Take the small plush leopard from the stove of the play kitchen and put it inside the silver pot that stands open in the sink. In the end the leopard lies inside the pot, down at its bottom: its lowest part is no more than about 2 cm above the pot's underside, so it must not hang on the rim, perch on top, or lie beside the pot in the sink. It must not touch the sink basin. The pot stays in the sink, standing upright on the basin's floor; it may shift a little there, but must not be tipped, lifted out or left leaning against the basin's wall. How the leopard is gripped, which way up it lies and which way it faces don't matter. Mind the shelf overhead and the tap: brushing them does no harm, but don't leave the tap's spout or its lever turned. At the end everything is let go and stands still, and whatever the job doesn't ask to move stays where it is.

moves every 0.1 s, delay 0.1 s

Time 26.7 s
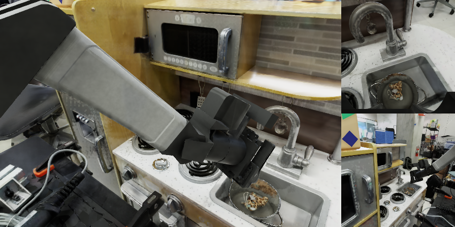C532 R537602345569560540550500414051

hold
hold
hold
hold
hold
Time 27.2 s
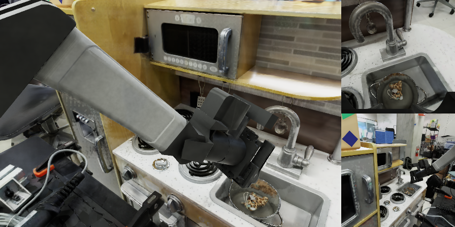C532 R537602345569560540550500414051

hold
hold
hold
hold
hold
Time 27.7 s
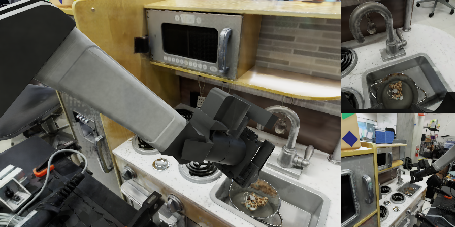C532 R537602345569560540550500414051

done
